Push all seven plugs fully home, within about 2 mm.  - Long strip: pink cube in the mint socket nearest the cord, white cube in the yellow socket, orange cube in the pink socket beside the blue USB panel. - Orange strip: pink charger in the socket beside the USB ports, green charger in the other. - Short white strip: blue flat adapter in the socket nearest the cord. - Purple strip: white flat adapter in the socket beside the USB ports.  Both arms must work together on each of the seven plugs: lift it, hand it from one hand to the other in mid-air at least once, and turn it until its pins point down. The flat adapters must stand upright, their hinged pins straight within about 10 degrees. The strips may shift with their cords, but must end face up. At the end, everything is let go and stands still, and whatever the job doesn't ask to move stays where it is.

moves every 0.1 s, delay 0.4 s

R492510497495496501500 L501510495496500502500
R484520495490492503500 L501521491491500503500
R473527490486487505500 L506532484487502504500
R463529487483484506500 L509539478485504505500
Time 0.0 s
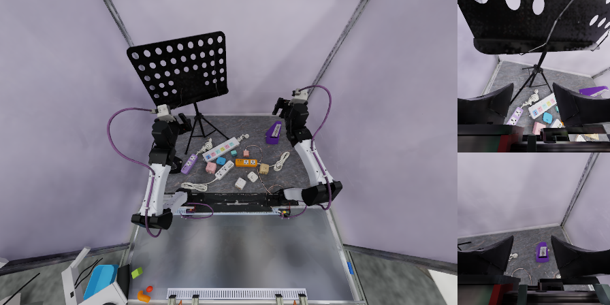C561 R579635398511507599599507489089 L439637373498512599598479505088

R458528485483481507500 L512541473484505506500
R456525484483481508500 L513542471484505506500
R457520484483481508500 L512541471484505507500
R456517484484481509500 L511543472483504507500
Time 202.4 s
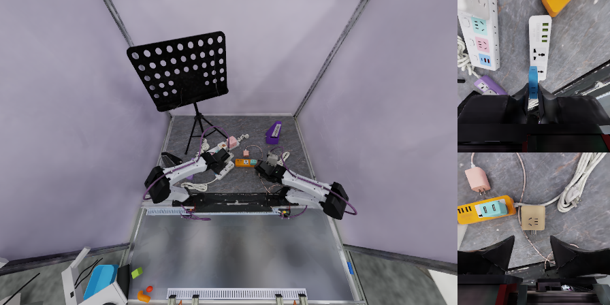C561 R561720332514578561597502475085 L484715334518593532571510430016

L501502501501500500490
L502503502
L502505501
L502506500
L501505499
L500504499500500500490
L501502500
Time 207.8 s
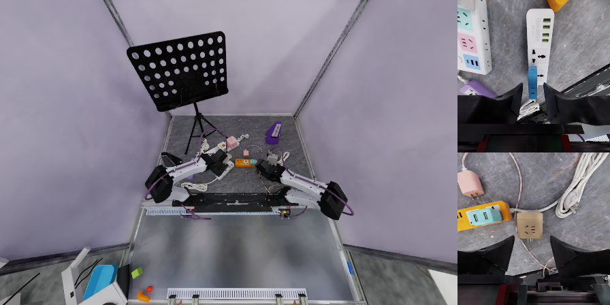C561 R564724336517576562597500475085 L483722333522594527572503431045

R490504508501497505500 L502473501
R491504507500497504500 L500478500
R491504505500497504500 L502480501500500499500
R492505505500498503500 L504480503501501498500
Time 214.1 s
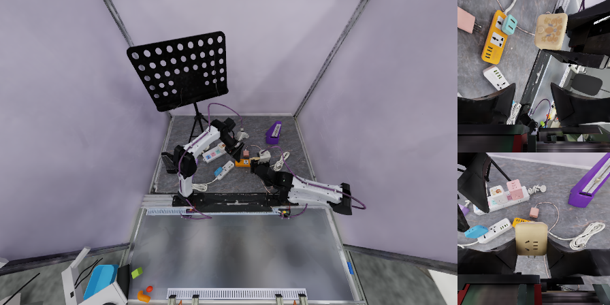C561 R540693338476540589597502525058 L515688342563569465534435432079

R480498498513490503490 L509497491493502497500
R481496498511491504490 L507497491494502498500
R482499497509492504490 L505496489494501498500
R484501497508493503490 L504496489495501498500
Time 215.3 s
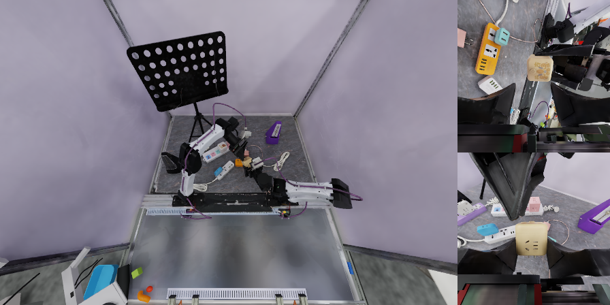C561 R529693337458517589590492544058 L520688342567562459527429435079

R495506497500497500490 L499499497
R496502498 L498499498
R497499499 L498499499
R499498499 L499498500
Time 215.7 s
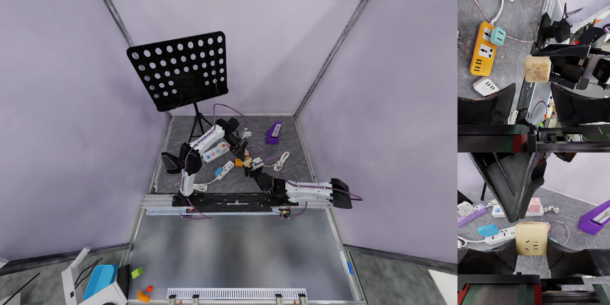C561 R529693337457516589589492544058 L521687341567560457526426438079

hold
hold
hold
hold
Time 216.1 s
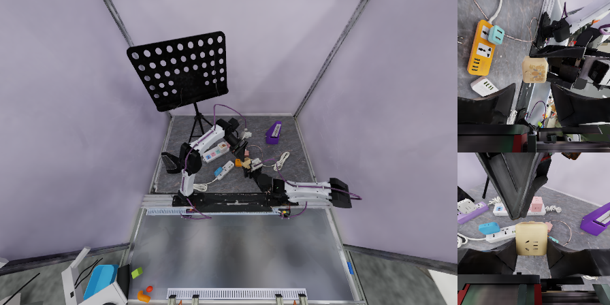C561 R528694336455516588588492546058 L521687340567560456526425439079

hold
hold
hold
hold
hold
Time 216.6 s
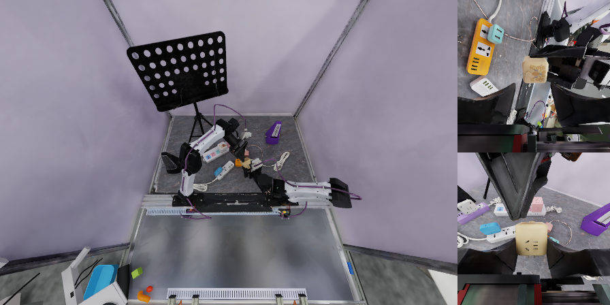C561 R527694336455516588588493546058 L521687340567560456527425439079

hold
hold
hold
hold
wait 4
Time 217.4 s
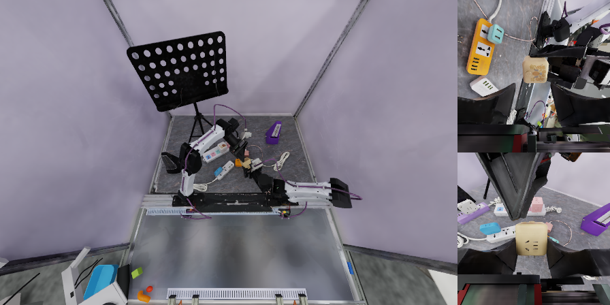C561 R528694336455516588588493546058 L521687340567560456527425439079

hold
hold
L504501501
L508503503502499499500
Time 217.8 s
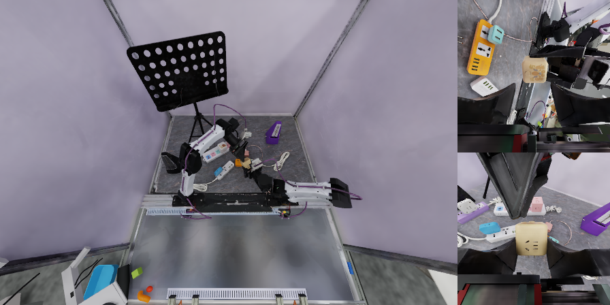C561 R528694336455516588588492546058 L521687340567560456526425439079

L512505500
L515509497
L515513494
L513515493
L509515495
L507513497
L506512497
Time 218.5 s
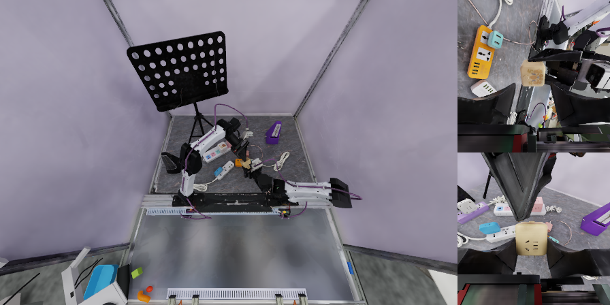C561 R528694336455516588588492546058 L524687340568559457525426438079

L505512496
L505512495
L504512495500501502500
L502511495
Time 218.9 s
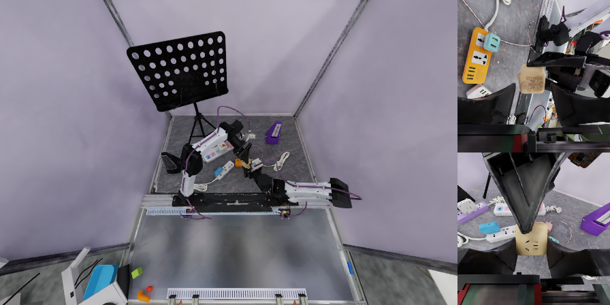C561 R528694336455516588588492546058 L527689338568559457525426438079

L501510497
L500510498
L500510499
L500510499
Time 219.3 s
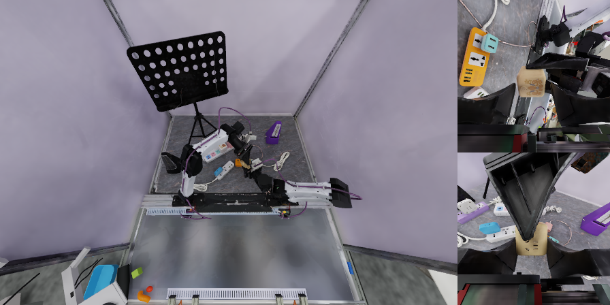C561 R528694336455516588588492546058 L528690336568559456525426438079

L500510499
L500510499
L499510499
L500507500
L500504501
hold
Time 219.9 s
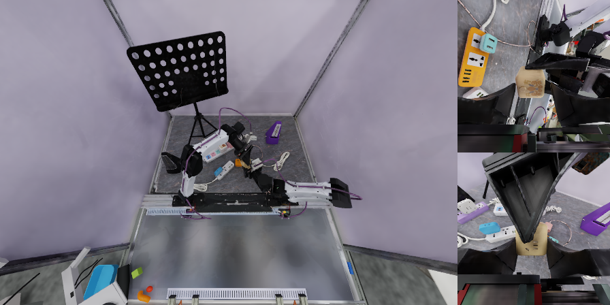C561 R528694336455516588588492546058 L528691336567559456525426438079

hold
hold
hold
R499500500 L500501500499500500465
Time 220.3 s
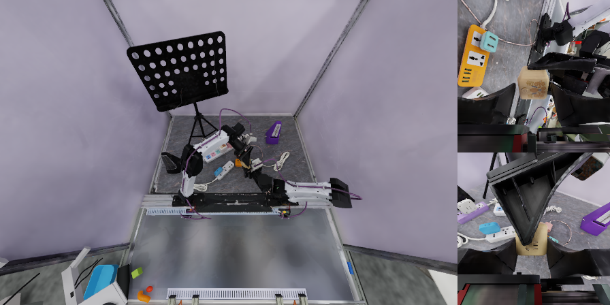C561 R528694336455516588588492546058 L528692336567560456526426438079

L500501500499500500465
L500501500499500500474
L500501500499500500487
R499500500500500501521 L500501500499500500487
R499499500500500501521 L500501500499500500487
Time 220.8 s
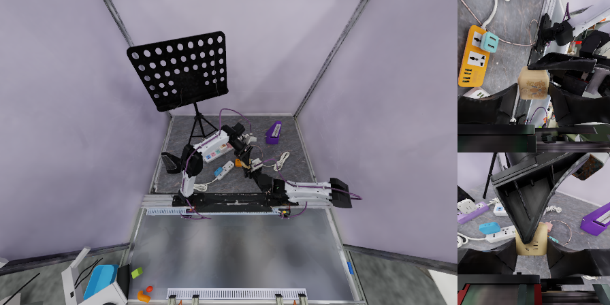C561 R528694336455516588588492546058 L528692336567560456526426438063

R504504501499502499519 L497502499500501501490
R510510503498505496500 L495504497500501502490
R513510494497505497500 L487504503503501504490
R516508485497504498500 L480504509506501506490
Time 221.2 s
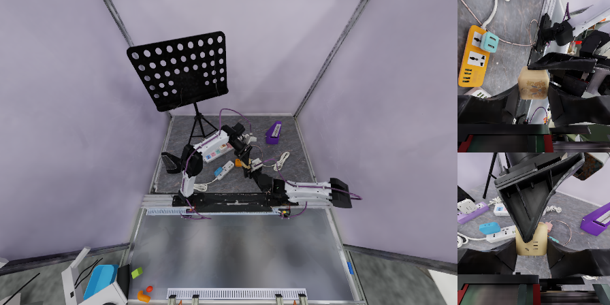C561 R528694336455516588588493546067 L528692336567560456526426438058

R513508475492500498500 L470504517510501507490
R511509471488497497500 L462503525514500508490
R509512478487498495500 L464499526514499507490
R510519497485503492500 L461498527516499507490
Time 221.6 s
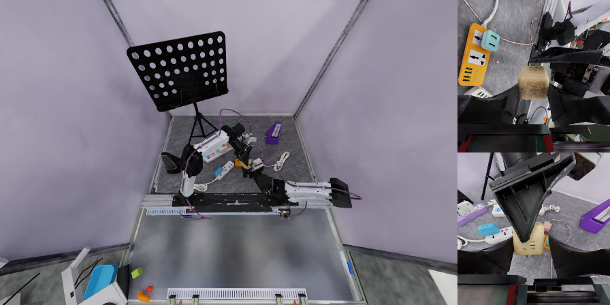C561 R529694336458516589590494544077 L527693336565562457527427437058

R512527516482507490500 L460496526518500507490
R510528520483507490500 L466493521517500505490
R507528522481507491500 L462494523517500507490
R503526518480505493500 L460497524518499508490
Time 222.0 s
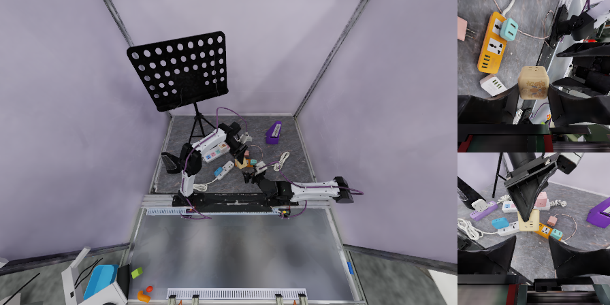C561 R529692327452521585588503548078 L519698342560571463534435432058

R501521515482504495500 L464499521516500507490
R503521517481505496500 L460500523516499508490
R503523516479505496500 L460498526518500508490
R504517515482505497500 L465497524517500507490
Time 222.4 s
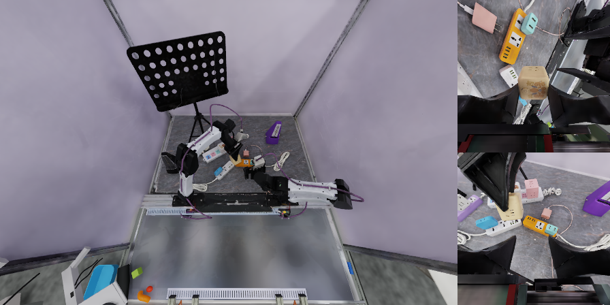C561 R532698335465537586593502537078 L510698349556579474539448424058

R503517516481506496496 L463498526518500508490
R503520515479505496500 L461498528519500508490
R505518513481505496500 L465498526517500507490
R506520514480506496500 L462497529518499508490
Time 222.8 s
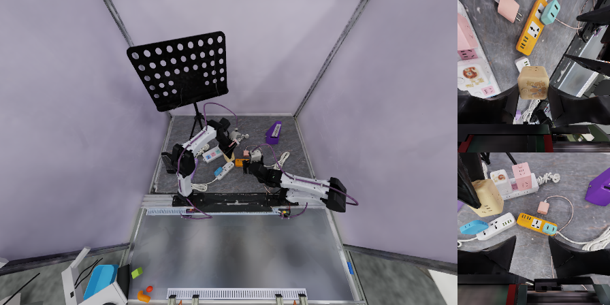C561 R533704342475552582596503528078 L500700354549586484545460420058

R506520512479506496500 L461497532519499508490
R506517511480506496500 L465497528518500507490
R505517516480507497500 L463498531519498507490
R505516516481507497500 L464498533519497507490
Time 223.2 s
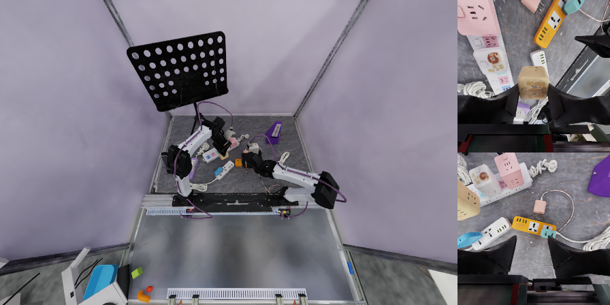C561 R533708350483565574598504519074 L490702360542590496548473417058

R504514515483506498500 L468498531518497506490
R504515514485505498500 L476502524514498505490
R505515510488504498500 L485506515511499504490
R504513509490503498500 L490507508508500503490
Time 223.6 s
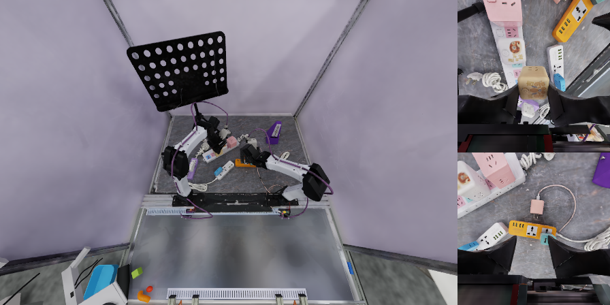C561 R533712357490576564599504510074 L480704367536593507552487415058

R505512508491502499500 L492506506507500502490
R505509506492502499500 L493501507508501501490
R505507504493502499500 L494498508508501501490
R506507501494501499500 L495496507507501501490
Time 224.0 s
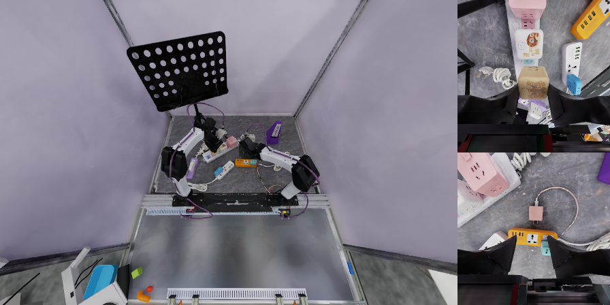C561 R532716364495582557600503504074 L474709371531594515555495416058

R507509498494501498500 L495496507506500501490
R508510498494501498500 L494498505505500501490
R509511498494501498500 L494499503504500501490
R508509498494501498500 L494498503504501501490
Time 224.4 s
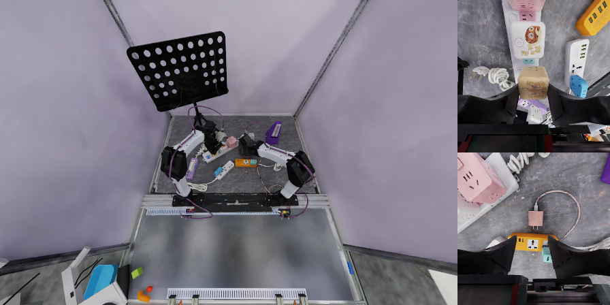C561 R532718368497584554600503501074 L473713370530594515554496416058

R507505498495501499500 L495495505505501501490
R505503497496500499500 L495493506506500501490
R505502497496500499500 L496492507506500501490
R505502497496500500500 L495491506505500501490
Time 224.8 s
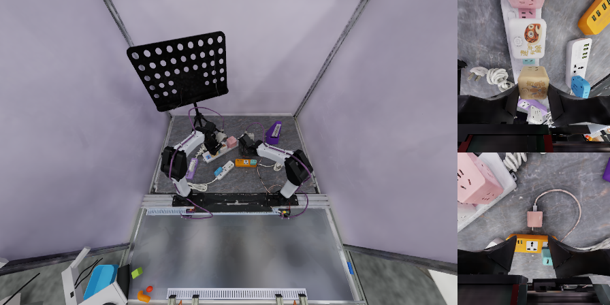C561 R533720368498585553600502500074 L473715369530594515554496416058

R505502497496500499500 L496491506505500501490
R505502497496500499500 L496491505505501500490
R504502496497500499500 L497493505504500500490
R502502496 L498497503
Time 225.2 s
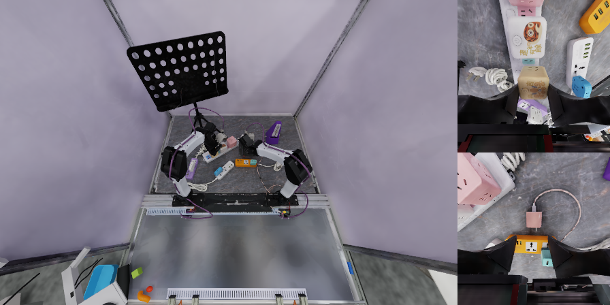C561 R533721368499585552600502500074 L473716369529594515554496416058

R502502497 L498501502
L499503500
L499503500
L500503499
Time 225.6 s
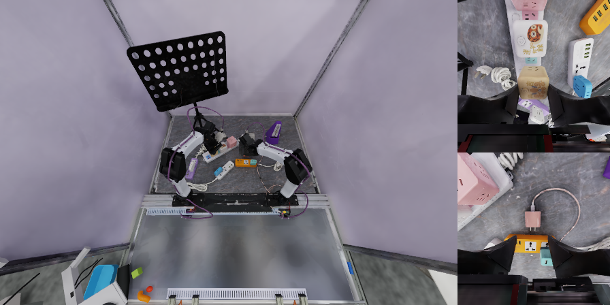C561 R534721368499587550600501499074 L472713370530594519554500416058

L500503499
L500503499
L500502500
hold
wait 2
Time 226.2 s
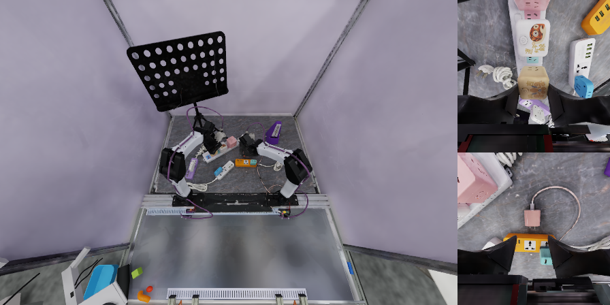C561 R534721367499587549600501500074 L472713371529594520554501416058

hold
hold
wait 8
L501500502
L502502503501500499490
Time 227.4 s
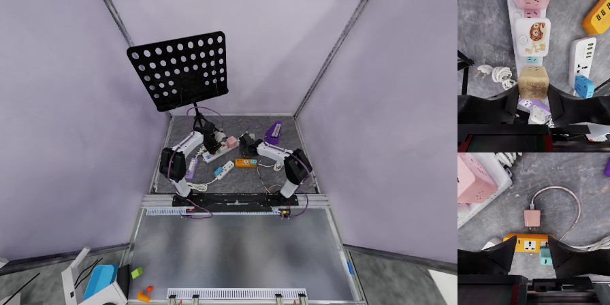C561 R534721367499587549600501499074 L472713371529594519554500416058

L501504503
L501504502
L500505500500500500490
L499507497
L499506496
L499506496
L500505497
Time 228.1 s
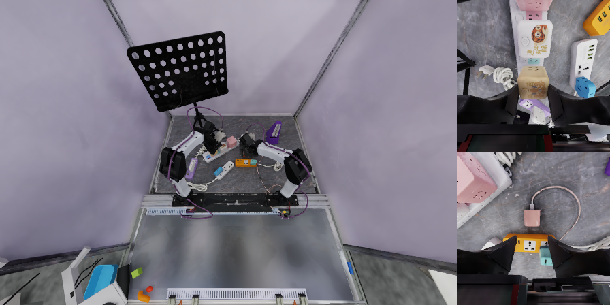C561 R534722367499587549600501499074 L472714372529593520555501416058

L500504497
L500504497
L499504497
L500504497
